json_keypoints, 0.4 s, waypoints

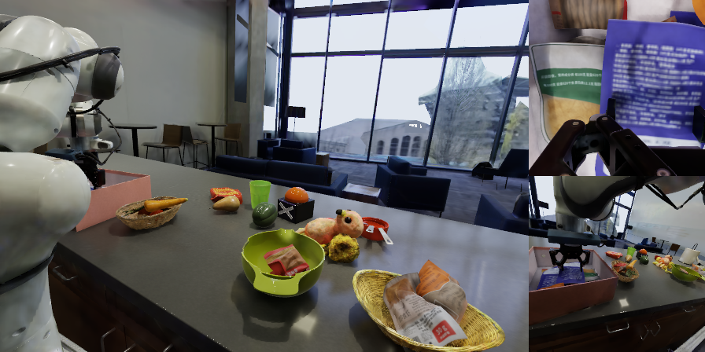R 457 531 62, -1 -2 -100, -8 100 -2, 67. Camera -127 -444 382, 89 39 -23, 41 -91 4
{"arm": {"points": [458.2, 533.2, 182.1, 460.6, 487.4, 63.0, 453.7, 573.8, 61.2]}}

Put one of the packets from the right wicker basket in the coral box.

{"arm": {"points": [457.3, 536.8, 181.7, 461.0, 493.6, 61.9, 453.6, 579.2, 61.6]}}
